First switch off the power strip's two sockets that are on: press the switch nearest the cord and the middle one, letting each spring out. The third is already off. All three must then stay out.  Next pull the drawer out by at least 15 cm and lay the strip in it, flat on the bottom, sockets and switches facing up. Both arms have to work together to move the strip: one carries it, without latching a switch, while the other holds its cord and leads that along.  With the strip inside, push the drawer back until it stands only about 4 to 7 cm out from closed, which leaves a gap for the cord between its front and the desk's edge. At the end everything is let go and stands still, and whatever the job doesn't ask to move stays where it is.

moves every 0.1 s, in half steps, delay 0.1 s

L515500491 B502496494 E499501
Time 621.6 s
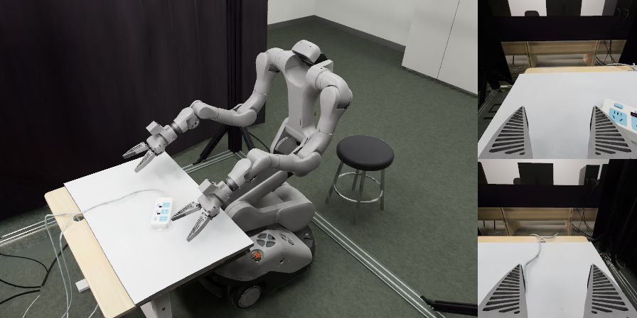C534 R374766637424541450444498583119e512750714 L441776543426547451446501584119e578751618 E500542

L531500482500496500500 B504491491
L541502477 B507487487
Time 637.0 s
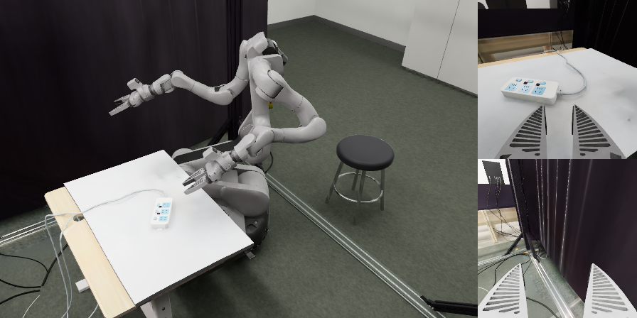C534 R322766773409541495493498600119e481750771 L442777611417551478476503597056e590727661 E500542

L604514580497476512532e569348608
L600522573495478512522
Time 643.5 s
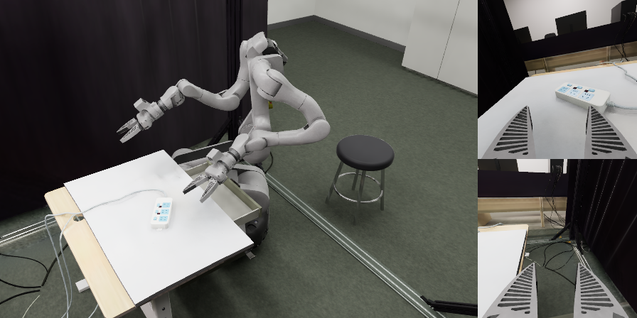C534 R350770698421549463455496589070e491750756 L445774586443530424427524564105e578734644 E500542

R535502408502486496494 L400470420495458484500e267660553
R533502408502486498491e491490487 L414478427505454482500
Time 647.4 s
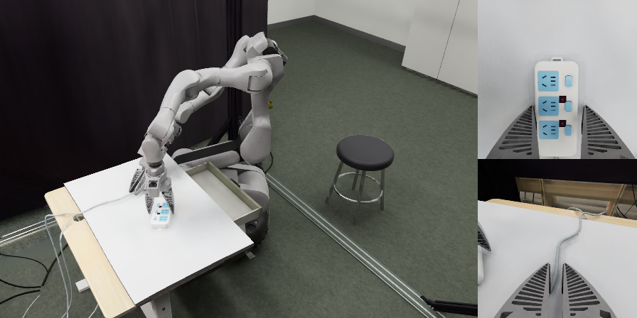C534 R380789615454558433417499556017e474724735 L417789583502600500400502500082e446684649 E500542

R502500498500500500495 L504494496500500500484e500466494
L494478494498498502485
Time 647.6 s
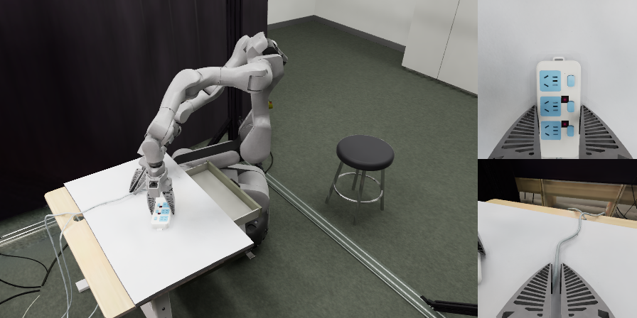C534 R379789615454558433417499556012e474724735 L418789583503600500400503501078e446682649 E500542

R504504500 L496470494498498502485
R504500498e487500509 L502464498500500500485
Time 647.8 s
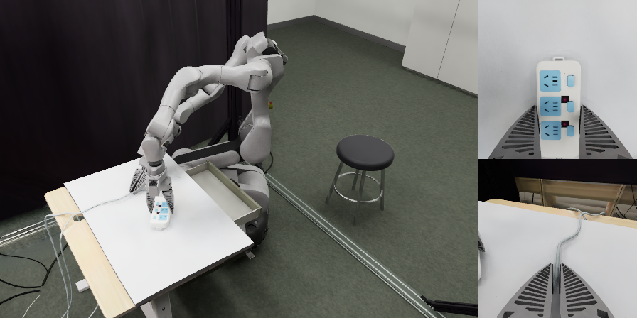C534 R379789615454558433417499556012e474724735 L418787583502600500400502501078e446680649 E500542

R504502498e485498511 L502460498e502450496
R492498506500500500488 L502470498e504452494
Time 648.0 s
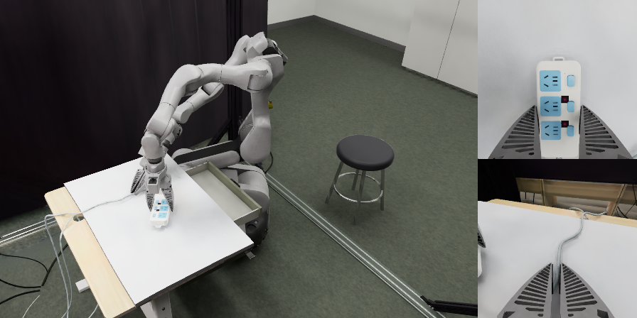C534 R381789614455558432417500555012e473724736 L419784583503600500400503501078e446676649 E500542

R492500506500500500488 L492476492
R494502504502500502494 L496490494
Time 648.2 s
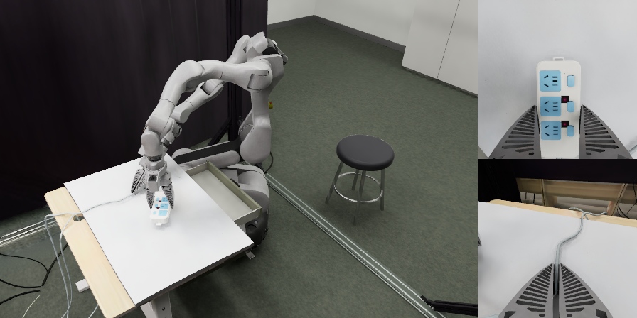C534 R380789614455558432417500555006e472724736 L418782583502600500400502501078e446673649 E500542

R498502502502500500494 L500496496
R498498502500500500494 L502498496
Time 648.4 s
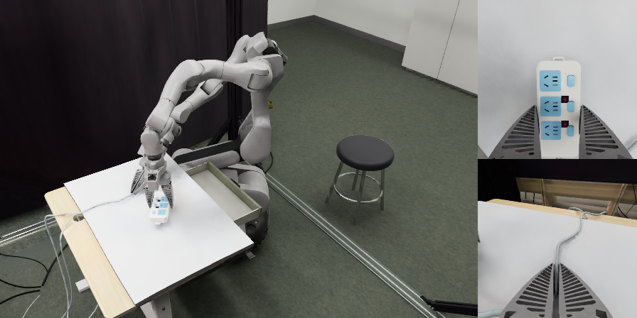C534 R380790615455558433417499556006e472724736 L418781583502600500400502501078e446672649 E500542

R500498500 L502498496
L504498496
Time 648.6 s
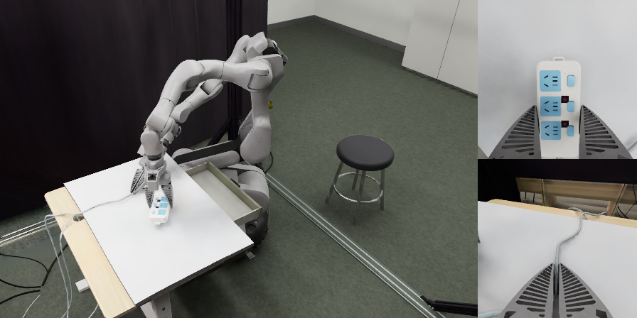C534 R380789615455558433417499556006e472724737 L418781583502600500400502501078e446672649 E500542

L504498496
L504498496
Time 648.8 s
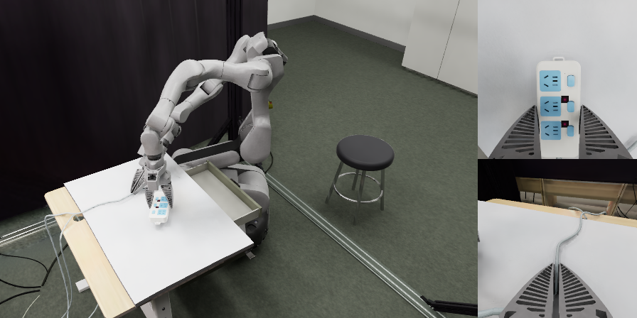C534 R380790615455558433417499556006e472724737 L418781583502600500400502501078e447672649 E500542

L502500496
hold
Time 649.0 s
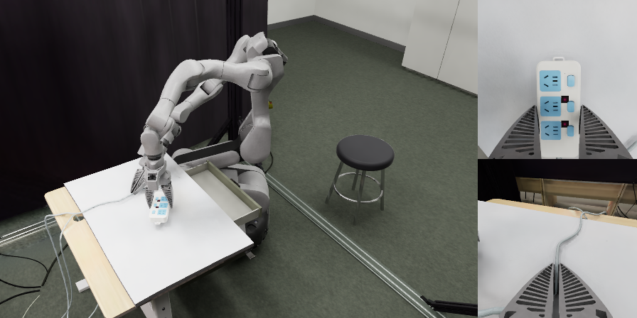C534 R380790615455558433417499556006e472724737 L418781582502600500400502501078e447672648 E500542

hold
hold
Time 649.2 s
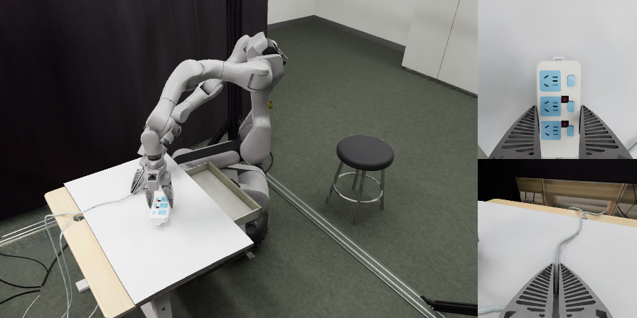C534 R380789615455558433417499556006e472724737 L418781582502600500400502501078e447672648 E500542

hold
R512500509 L515500513500494500490
R525500517 L533500526500490500490
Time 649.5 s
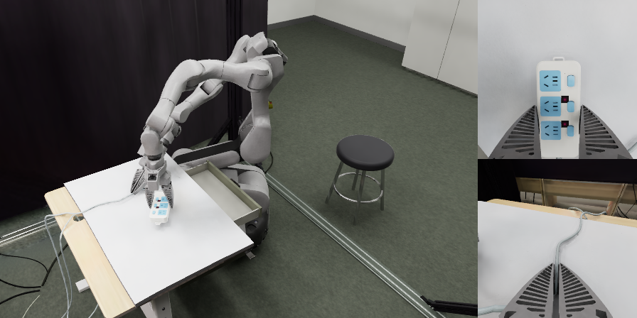C534 R380788615454558432417499556006e471726739 L419781583502600500400502499078e446672650 E500542

R556510537 L565496552500482500490
R577510550 L588494575500474500490e493446586
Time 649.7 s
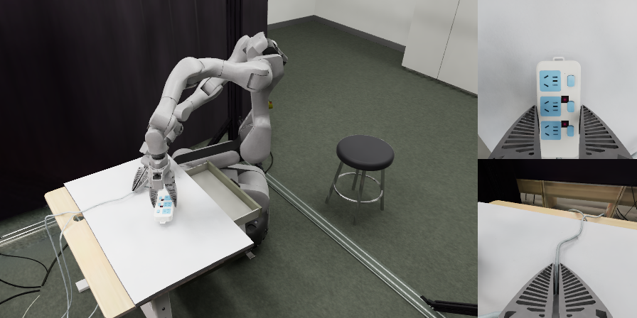C534 R385787617454557432417498556006e472731744 L425781587502600500400502493078e445669656 E500542

R589514559502498498494 L599494589500472500490e501436590
R589514561e530566580 L596490585500470502490
